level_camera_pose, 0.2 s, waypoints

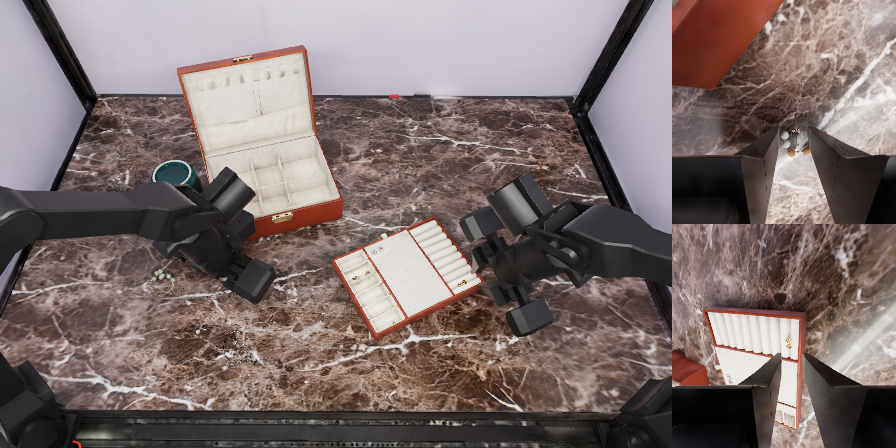R 231 650 353, -23 93 30, 39 37 -84, 19. L -170 705 384, 18 97 14, 84 -7 -54, 26. Camera 721, 0 82 58, 100 0 0
R558663338477593530539537416019 L457676346518597514584493446026

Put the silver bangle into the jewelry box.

L457672346518597514584492446026
